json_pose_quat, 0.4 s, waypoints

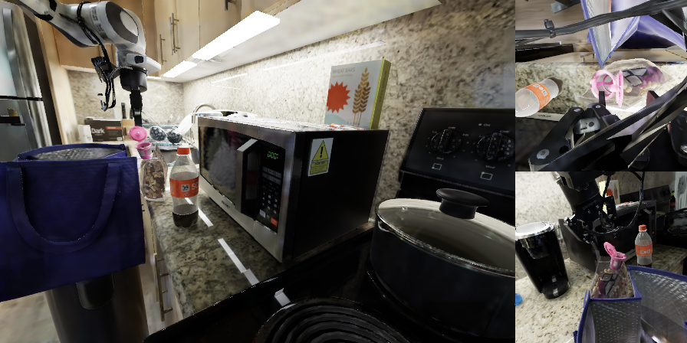R 555 304 254, -8 -25 -97, 28 92 -26, 54. Camera 311 -464 316, 71 65 -28, 69 -73 5
{"arm": {"position": [0.555, 0.304, 0.254], "rotation": [0.022, -0.146, -0.981, 0.130], "gripper": 0.054}}

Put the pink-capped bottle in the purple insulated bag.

{"arm": {"position": [0.550, 0.300, 0.247], "rotation": [0.020, -0.158, -0.979, 0.129]}}
